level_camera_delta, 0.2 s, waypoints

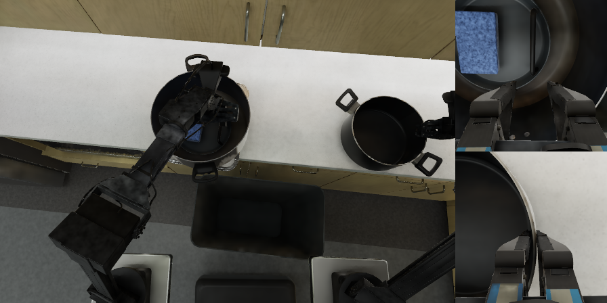R 633 885 299, -4 93 37, 100 3 3, 6. L -62 742 281, 7 99 14, 99 -6 -12, 36. Camera 970, -3 97 25, 100 3 0

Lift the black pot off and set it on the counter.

R519491496502504498494 L498500505501499499499
